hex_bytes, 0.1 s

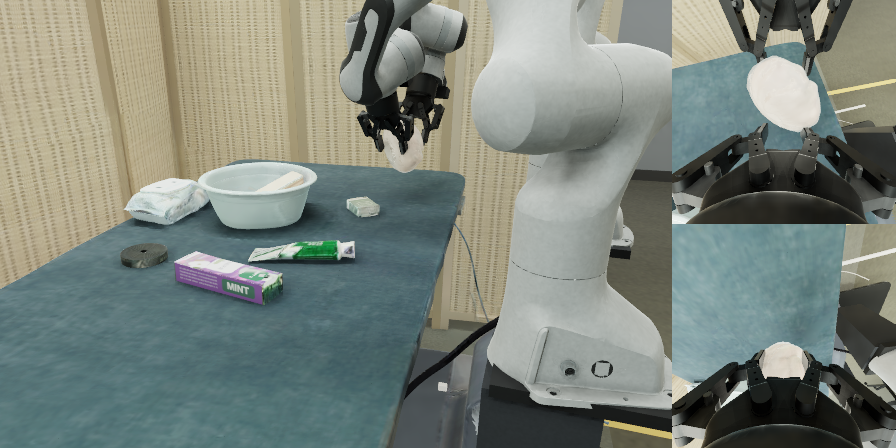R 186 300 1451, -23 90 -37, 85 0 -53, 58. L 129 300 1360, 23 90 37, 85 -1 -53, 51. Camera 433, 0 34 94, 100 1 0

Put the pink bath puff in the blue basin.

7F87FF8058008008005198077FF802800800800669
